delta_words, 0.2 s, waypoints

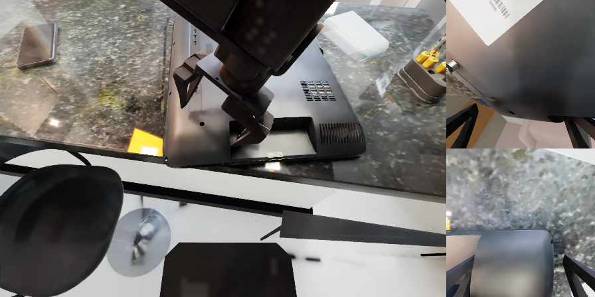R 172 271 585, 7 95 32, 99 -10 8, 99. L -19 259 199, -45 89 -7, 78 36 -50, 100. Base. Camera 308, 0 87 50, 100 0 0

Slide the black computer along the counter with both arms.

R tipaway 0 close 1 L left 14 near 4 tipnear 1 ccw 1 tipleft 2 close 1 B500500500
